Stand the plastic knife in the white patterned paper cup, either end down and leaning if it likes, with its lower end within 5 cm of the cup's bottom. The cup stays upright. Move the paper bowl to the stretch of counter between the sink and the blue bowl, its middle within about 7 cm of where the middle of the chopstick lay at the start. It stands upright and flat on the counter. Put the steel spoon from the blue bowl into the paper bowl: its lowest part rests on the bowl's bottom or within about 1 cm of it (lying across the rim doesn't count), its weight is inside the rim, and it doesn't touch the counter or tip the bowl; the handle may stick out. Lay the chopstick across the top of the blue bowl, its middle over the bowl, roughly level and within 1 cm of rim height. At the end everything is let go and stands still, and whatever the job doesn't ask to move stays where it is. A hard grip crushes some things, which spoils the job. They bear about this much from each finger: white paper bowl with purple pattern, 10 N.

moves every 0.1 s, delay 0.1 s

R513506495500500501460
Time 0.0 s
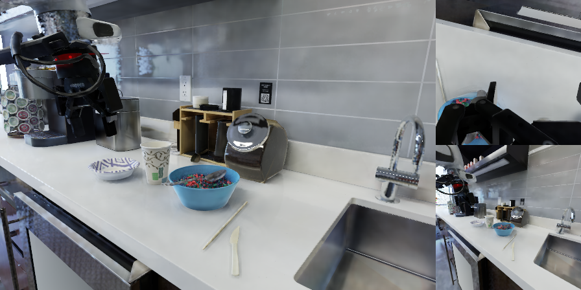C513 R443534380516599504412512546089e386446270

R526512490499500502460
R526512491500500502460
R535515489500500502462
R539517489500499502472
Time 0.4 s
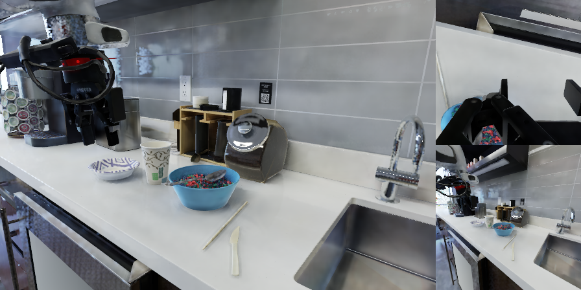C513 R447537378513599503412510547061e387445271

R545519486500499502481
R537515489500499502491
R538516489500499502500
R540517489499499502500
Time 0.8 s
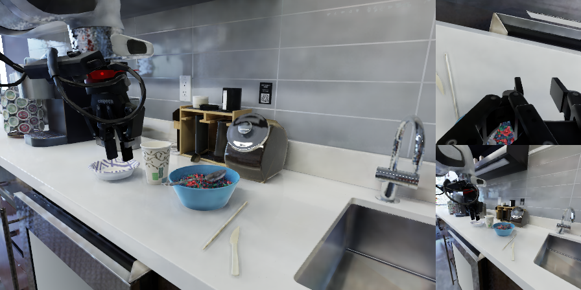C513 R457542374510599502412508547038e389442275

R545518487
R538514490499499501500
R540514490499499502500
R543514490
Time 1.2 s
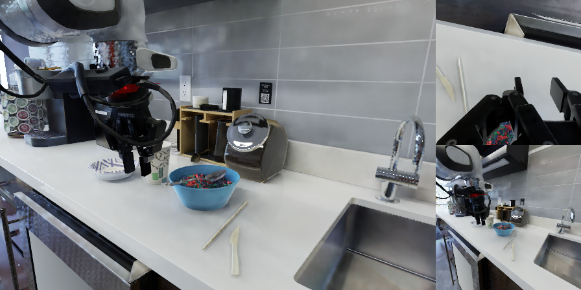C513 R466547370507600502412506547038e393440281

R549516488499499502500
R541513490
R542515490499499502500
R543518490499499502500
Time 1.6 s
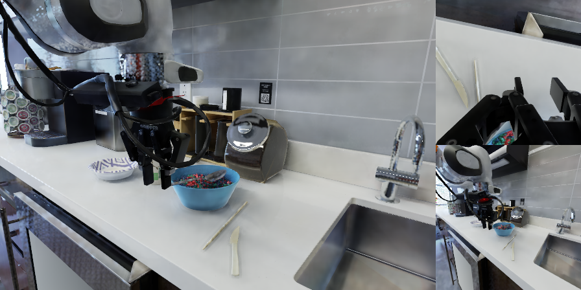C513 R476552366504600501412503547038e399437287

R547521488
R540517490499499501500
R537523491
R535528492499499501500
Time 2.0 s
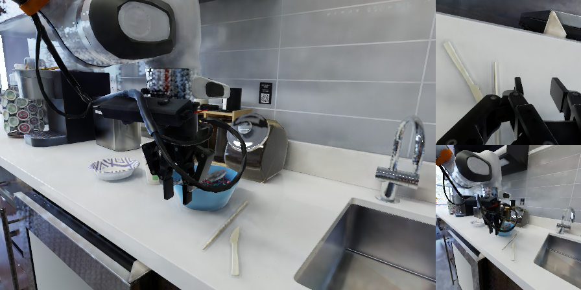C513 R485557363502600501412501547038e405436293

R534533492
R528527494
R526526496500499501500
R523523497
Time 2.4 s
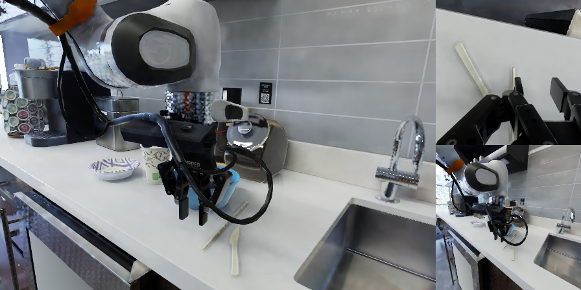C513 R492566360501600499411501547038e413435301

R522522498
R517515498
R513513500
R510511501
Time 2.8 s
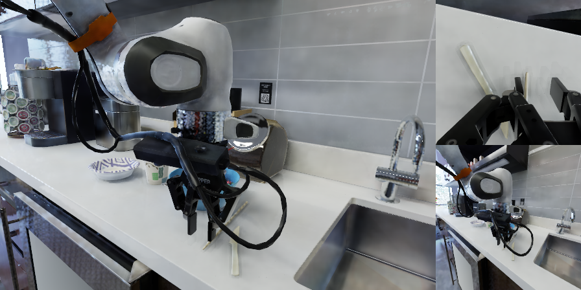C513 R496572359500600499411500546038e419436307

R509507501
R508506501
R508506501
R508505501
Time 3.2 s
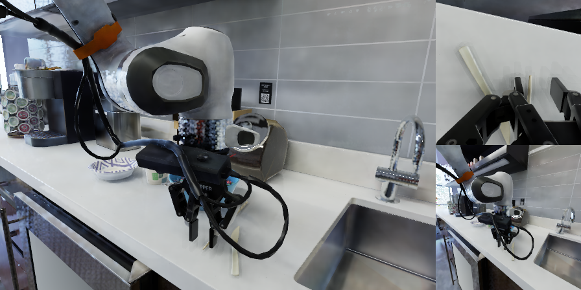C513 R496575359499600498411500546038e420436310

R507506501
R507505501
R507505501
R507505501
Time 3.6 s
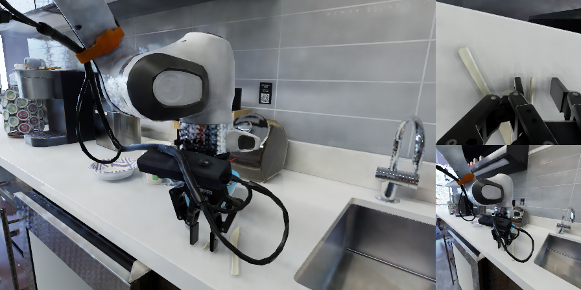C513 R497577359499600498411500546038e422436311

R506505501
R506505501
R506506501
R506506501
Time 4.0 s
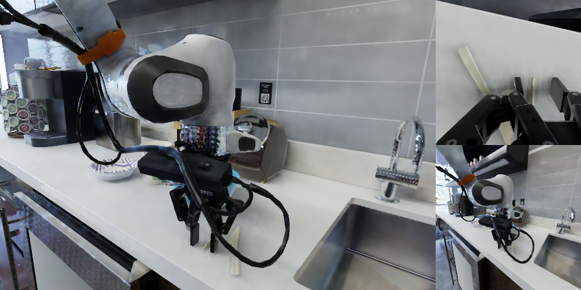C513 R497577359499600499411500546038e422437312

R505506501
R505506501
R505506501
R505506500
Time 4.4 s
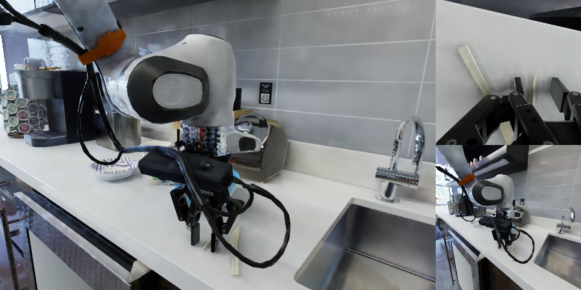C513 R497577360500600499411500546038e422437312

R500500500
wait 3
R500499500
R500497500
R500497500500500500489
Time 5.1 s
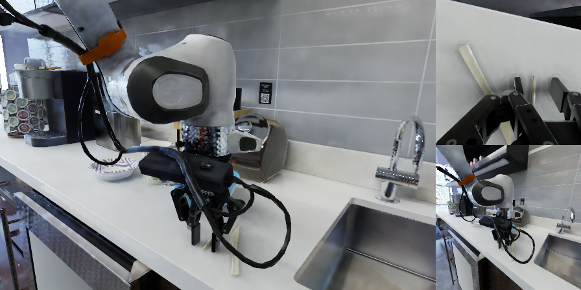C513 R497577360500600500411500546038e422437312

R500496500500500500489
R499496499500500500483
R499496499500500500492
R499495499500500500485
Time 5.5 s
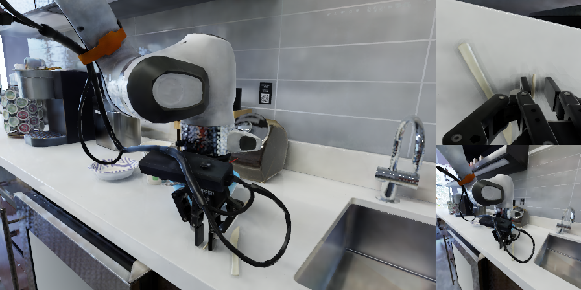C513 R498577360500600500411500546024e422437312

R499495499500500500492
R499496499499500500485
R499497498499500500492
R499495498499500500494
